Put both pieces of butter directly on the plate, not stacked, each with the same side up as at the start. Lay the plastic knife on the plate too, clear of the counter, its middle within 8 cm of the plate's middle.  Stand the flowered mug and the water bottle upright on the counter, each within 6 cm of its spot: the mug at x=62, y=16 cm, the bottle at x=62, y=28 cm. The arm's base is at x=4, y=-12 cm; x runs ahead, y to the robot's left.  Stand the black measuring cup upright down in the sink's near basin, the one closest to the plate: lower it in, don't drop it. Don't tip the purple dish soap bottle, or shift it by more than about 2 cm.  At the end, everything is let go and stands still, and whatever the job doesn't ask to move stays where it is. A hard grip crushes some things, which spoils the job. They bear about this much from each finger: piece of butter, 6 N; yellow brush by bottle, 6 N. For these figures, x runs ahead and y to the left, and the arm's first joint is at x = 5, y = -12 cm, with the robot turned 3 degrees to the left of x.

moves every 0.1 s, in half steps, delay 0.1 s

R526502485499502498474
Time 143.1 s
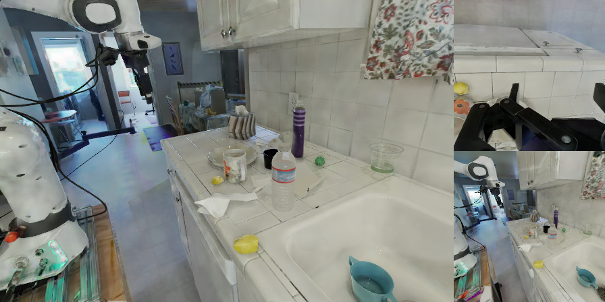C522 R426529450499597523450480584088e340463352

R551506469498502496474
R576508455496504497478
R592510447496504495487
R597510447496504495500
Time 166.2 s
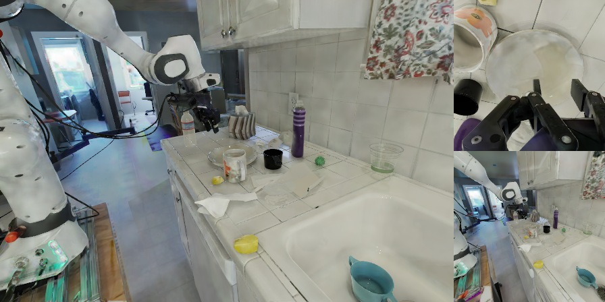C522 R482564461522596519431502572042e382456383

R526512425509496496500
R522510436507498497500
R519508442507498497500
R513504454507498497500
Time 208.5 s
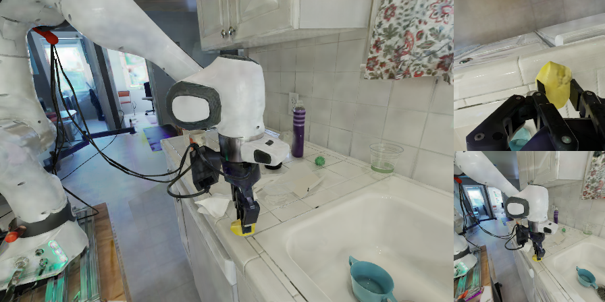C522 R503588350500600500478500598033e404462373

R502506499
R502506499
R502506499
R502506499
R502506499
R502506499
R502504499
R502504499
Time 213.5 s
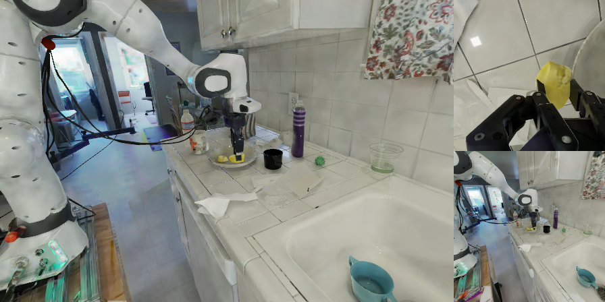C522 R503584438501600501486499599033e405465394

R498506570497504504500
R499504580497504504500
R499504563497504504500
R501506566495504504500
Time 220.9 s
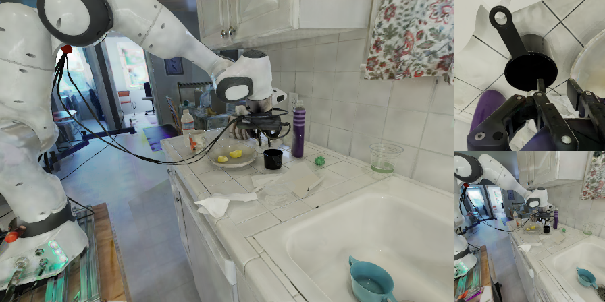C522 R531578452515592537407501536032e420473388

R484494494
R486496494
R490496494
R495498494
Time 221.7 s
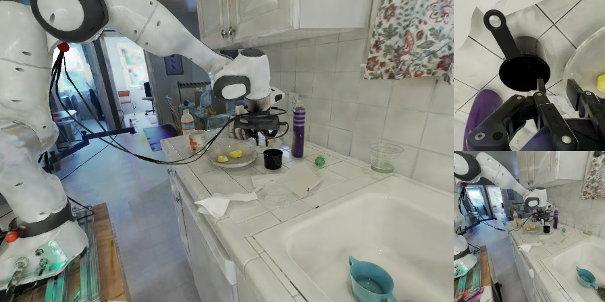C522 R529577451514592538406500534032e418472387

R504502503
R504502503
R504502503
R504502503
R504502503
R504502503
R504502503
R504502503
R504502503
R504502503
R507530510488502503500
R511558519476502509500
R512560521474502510500
R519572526475502508500
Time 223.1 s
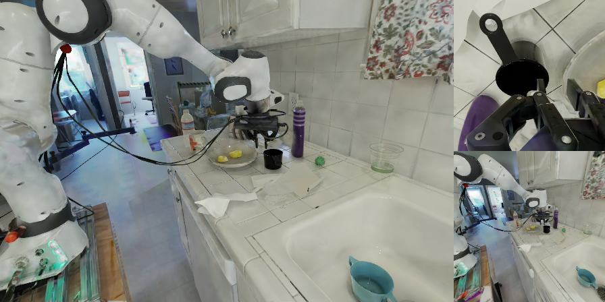C522 R528580452511594533406500534032e419474390

R525580524478502506500
R524564513485504505500
R522544505490504503500
R520520499494504501500
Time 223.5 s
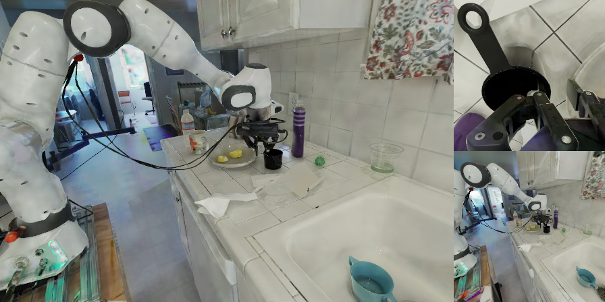C522 R528591456508596525406499533032e424480395

R518504496496504500500
R513496496495504498468
R509496496496504500468
R507498497496504500471
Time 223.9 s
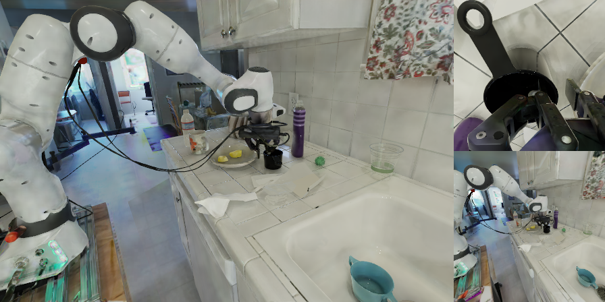C522 R530593456508597525406499533024e426482396

R506498495496502500481
R505498497496502500490
R504500498498502501495
R503502501498502501495
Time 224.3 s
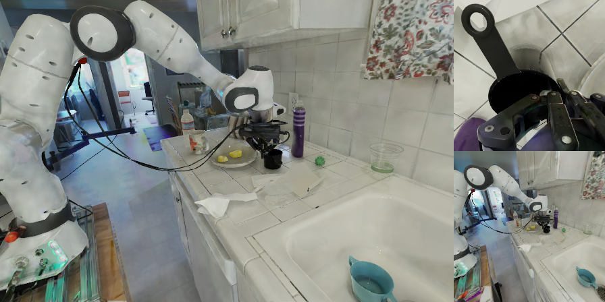C522 R530593455508597523406500534006e426482396

R501502502500500500495
hold
hold
hold
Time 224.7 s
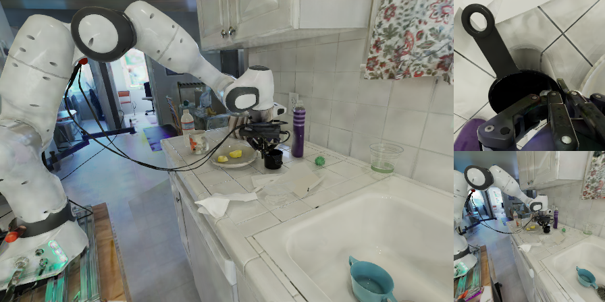C522 R531593455508597522406500535006e426482396

hold
R496486500
R489470496
R479464484
R471462472
R463464465
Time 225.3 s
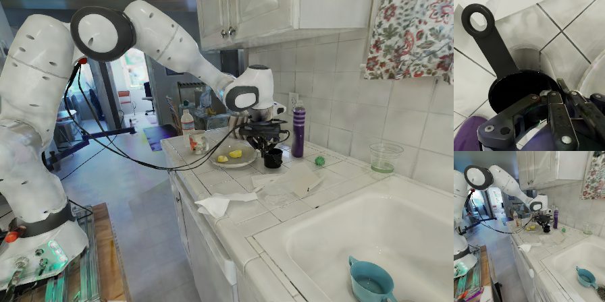C522 R531591456509597523406500535006e426481395

R455470462
R453474463
R454476469
R458478472
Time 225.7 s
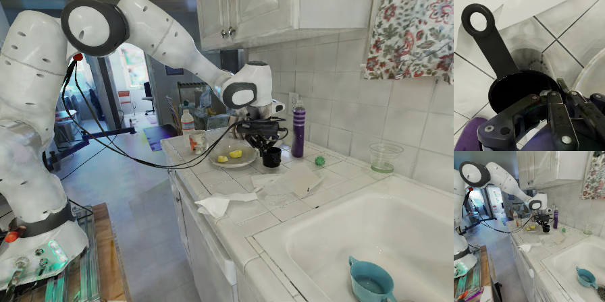C522 R528589452508597522407500536006e424479394

R461478474
R463480473
R466480474
R470482479
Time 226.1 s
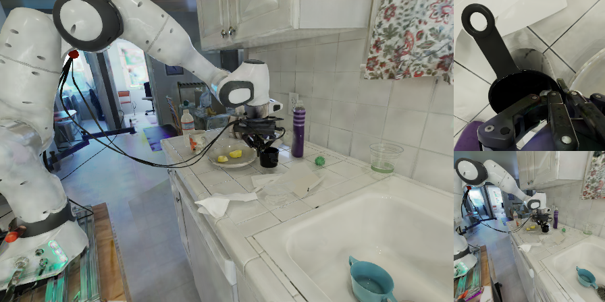C522 R526588450507597521407499536006e422476393

R475482485
R479484488
R482486491
R482486491
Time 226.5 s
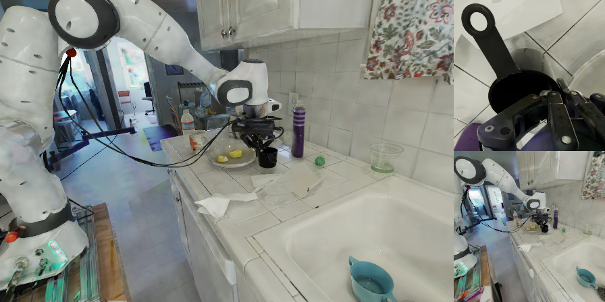C522 R524587449507597521407499536006e420475392

R484486490
R485488492
R486492494
R489498496
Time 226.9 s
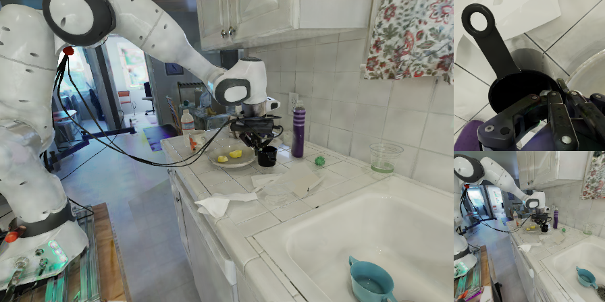C522 R523586448508597522406500535006e419474391

R494502501
R499504503
R504504503
R505504502
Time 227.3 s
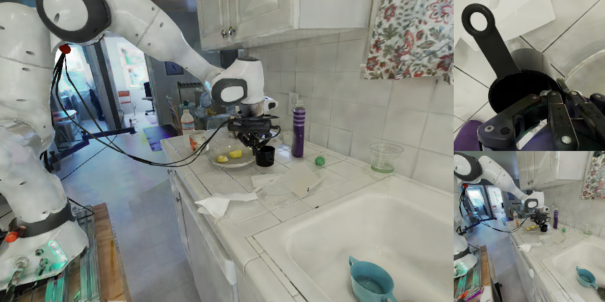C522 R521585448508597523406500534006e417472391

R506502504
R505502502
R505502502
R505502502
R505502502
R505502502
R505502502
R505502502
R505502502
R505502502
R505502502
R504500503
hold
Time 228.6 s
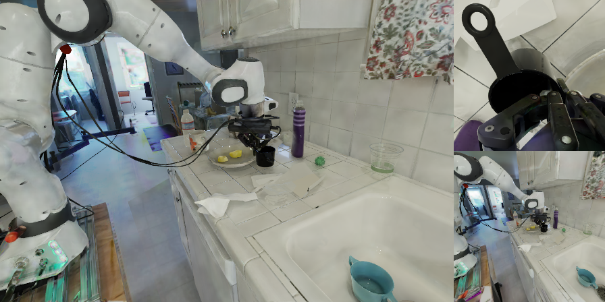C522 R522586448508597523406500535006e418473391

hold
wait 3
R506486475498506501495
R513470449498510501495
R514466442498512501495
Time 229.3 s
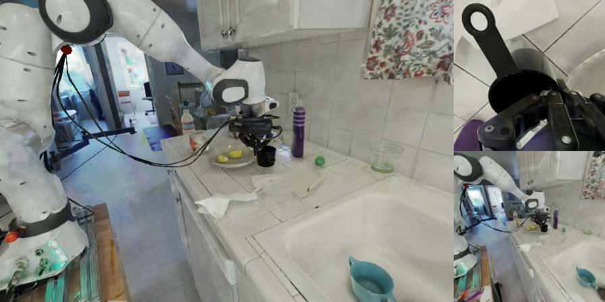C522 R523585447509597523406500535006e418473391

R509464436499526503495
R497464439500538504495
R491464440500548504495
R486464438500554504495
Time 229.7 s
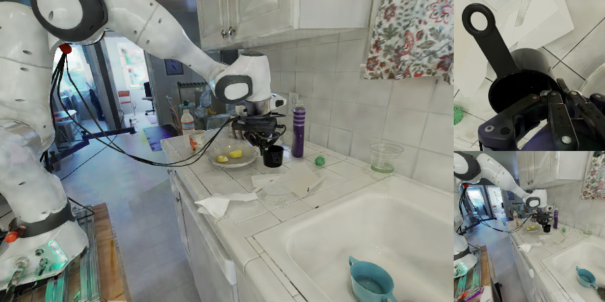C522 R528582439513597522411501546006e417472389

R481466434499556503495
R481468429499558503495
R483472428498558501495
R487474426496558500495
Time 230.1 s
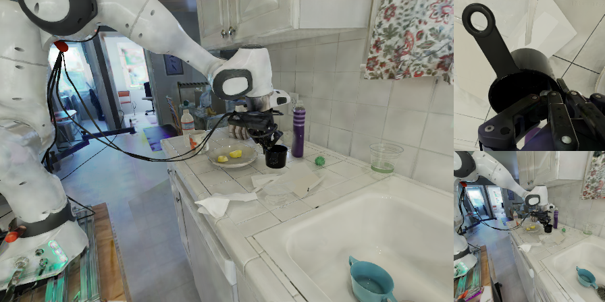C522 R530577430516597519427499568006e415469387

R491478422496558500495
R494480419496558500495
R501484409496556500495
R506486402495554498495
